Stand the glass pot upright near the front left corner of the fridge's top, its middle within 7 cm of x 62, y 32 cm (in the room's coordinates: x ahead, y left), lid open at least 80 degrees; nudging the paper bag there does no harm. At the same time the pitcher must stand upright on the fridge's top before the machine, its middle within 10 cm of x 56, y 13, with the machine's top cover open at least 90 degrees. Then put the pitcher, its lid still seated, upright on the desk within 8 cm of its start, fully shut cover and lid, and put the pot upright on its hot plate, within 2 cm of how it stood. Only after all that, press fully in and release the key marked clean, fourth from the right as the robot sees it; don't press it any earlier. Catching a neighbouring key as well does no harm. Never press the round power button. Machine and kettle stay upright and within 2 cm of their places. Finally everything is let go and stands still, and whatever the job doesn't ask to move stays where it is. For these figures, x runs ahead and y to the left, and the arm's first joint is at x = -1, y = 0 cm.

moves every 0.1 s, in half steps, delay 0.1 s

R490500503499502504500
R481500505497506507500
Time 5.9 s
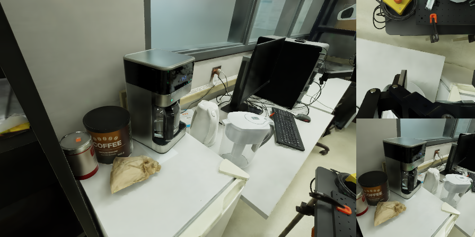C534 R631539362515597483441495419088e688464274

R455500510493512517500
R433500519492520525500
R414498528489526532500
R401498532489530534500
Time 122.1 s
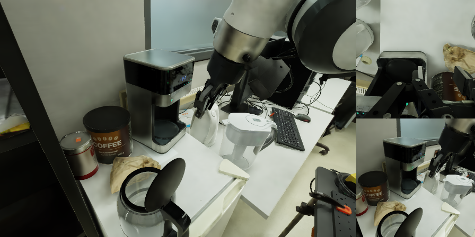C534 R523560344484596522437507423043e643462296

R527532442457536517495
R521524446457538516500
R513514449460542514500
R506508453461542513500
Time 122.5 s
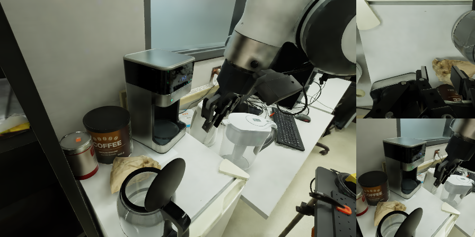C534 R527565336481598504424488437038e646461295

R501504453461544513500
R499504454461544511500
R498502456461544511500
R498502456461544511500
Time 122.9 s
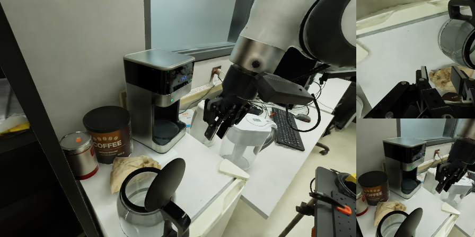C534 R528567329477597490413475458038e648461295

R497502458460544510500
R497502458460546510500
R497500458462546509500
R497500458462546509500
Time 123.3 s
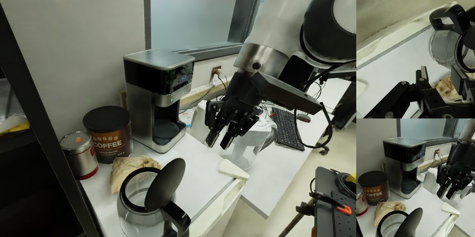C534 R529568324471593479408467480038e649461295

R496500455462546509500
R497498454461546511500
R497498454461546511500
R498498456462546509500
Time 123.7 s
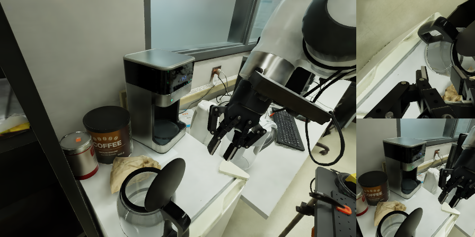C534 R529570317463587468407463507038e651460295

R498498456462546509500
R497496458462546509500
R493500458462546509500
R489502457462546509500
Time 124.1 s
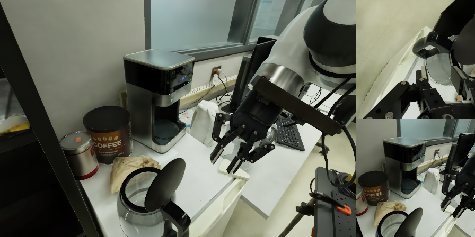C534 R530571310453579461413465533038e652460294

R467512453464544510500
R449520450468542509500
R443524458477532510500
R428534470482528508500
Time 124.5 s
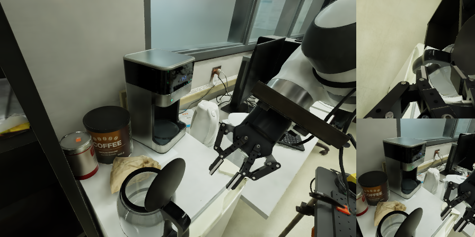C534 R527573302442569458424471558038e651460294

R411540480484526509500
R420528495491520507500
R413522520498512506500
R407516539502508505500
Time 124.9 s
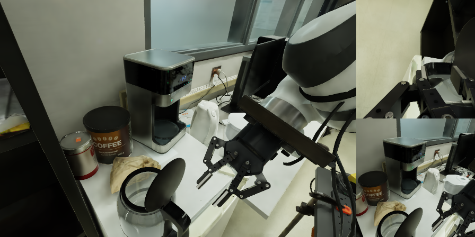C534 R519578297435564458432476569038e643462293

R398508552502506505500
R393508563500504504500
R416514560
R442518555
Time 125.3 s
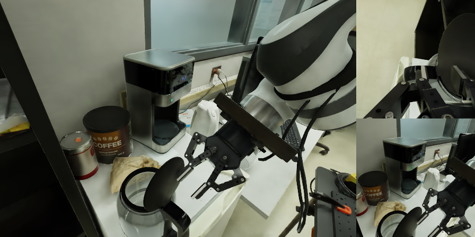C534 R510578303434564460433474570038e636464293

R490526537496502500500
R531528521491500501500
R546524509491500501500
R558532499478498502500
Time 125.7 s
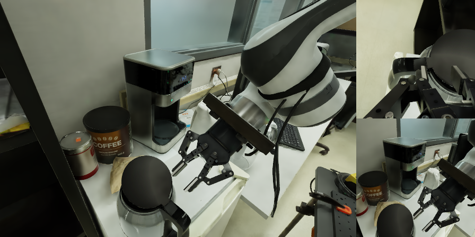C534 R509583308435564460433477571038e631466294

R563534493464498503500
R561540487453498505507
R555546491452498507507
R531538497465500506505
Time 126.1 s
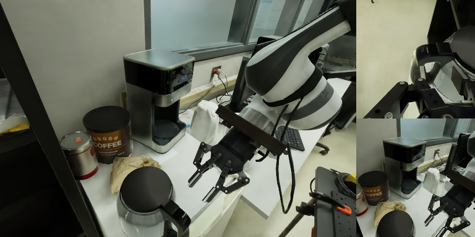C534 R521590305437555445431494573045e630467297

R503542497477494508500
R481540493486488509500
R469540490487486510500e434542530
R465540497492486510500e436546533
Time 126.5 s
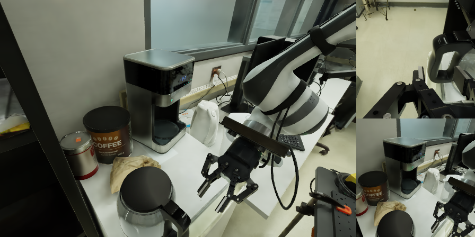C534 R525595302439548437428501570045e625470300

R464536503494488509500
R467532507497488507500
R468526505497488507500
R469522503499488508500
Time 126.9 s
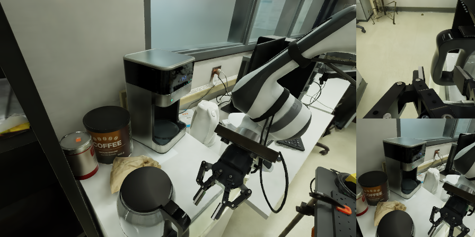C534 R523600301442545432425503566045e620474303

R471522504499490508500
R471522504499490508500
R474518505499492508500
R477514508500494506500
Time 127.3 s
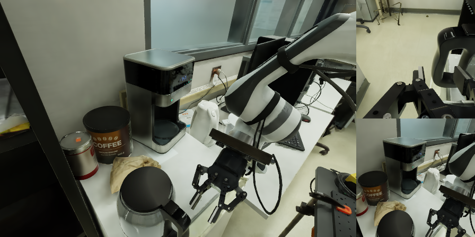C534 R522602300444544430422503563045e617476304

R479510509500496506500
R481506510502496507500
R481504510502496507500
R484502509502498507500
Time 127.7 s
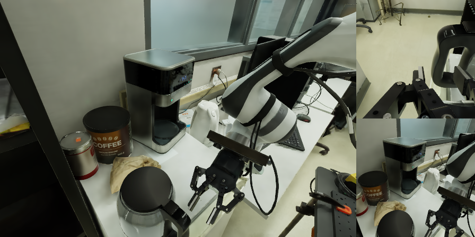C534 R521603300445544429421502562045e615478305

R486504508
R491504505
R495504502
R496500500
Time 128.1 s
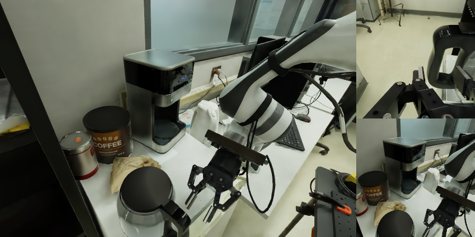C534 R519603301445543428421500561045e614479306

hold
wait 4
R497502492
R491504486
R481512471500504500500
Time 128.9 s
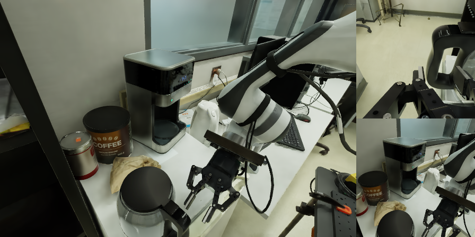C534 R519603301445542428421500561045e613479306

R474520462
R476524467
R478528470503504497500
R477528476503504497500
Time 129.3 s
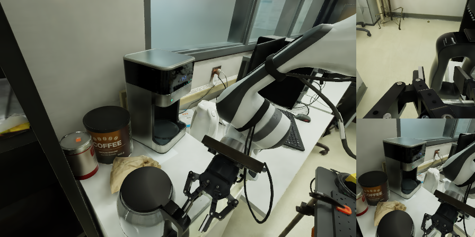C534 R516604295444541428421501562045e612480304

R478524480505506498500
R481524484505504498500
R482522486504504500500
R486518492
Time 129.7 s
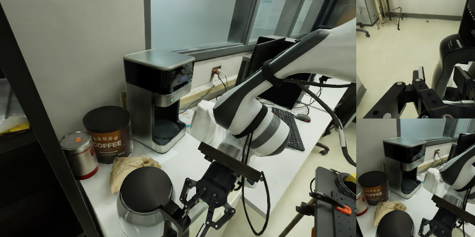C534 R514606292443541428422501563045e611481304

R486518492
R486518492505504498500
R485520490505504498500
R487518490505502498500
